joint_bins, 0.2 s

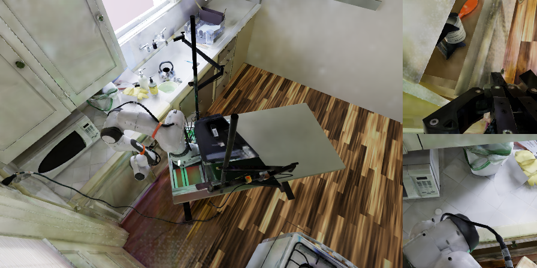R joints -18 72 7 -124 -104 123 39, 234 -172 -260, -15 -73 -67, -87 42 -25, 0. Camera -42 619 1294, -10 -52 -85, -98 19 0

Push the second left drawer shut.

133 131 125 129 116 121 137 0
